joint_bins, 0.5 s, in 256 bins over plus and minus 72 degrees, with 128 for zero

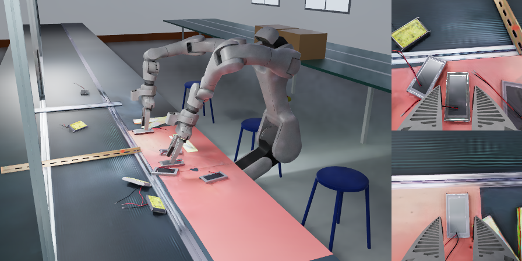R joints 23 -76 -103 -82 113 -71 -20, 490 -474 44, 14 0 -99, -1 -100 0, 71. L joints -39 19 131 -122 -159 -18 55, 477 -2 42, 42 -3 -91, -8 -100 0, 71. Camera 965 1688 815, -32 -88 -34, -94 34 0

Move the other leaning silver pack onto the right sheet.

131 127 129 128 132 124 124 153 122 128 128 126 123 129 127 152
